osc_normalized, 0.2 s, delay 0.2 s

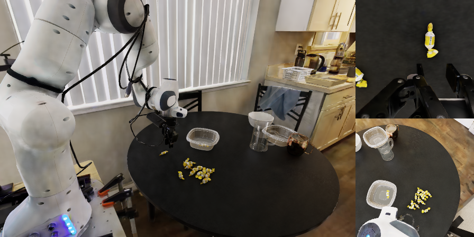R 502 224 49, -4 -2 -100, 2 100 -2, 36. Camera 51 -508 583, 52 75 -41, 82 -57 1

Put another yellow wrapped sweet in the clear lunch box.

[-0.012, -0.011, -0.076, -0.005, -0.004, -0.005, 0.18]
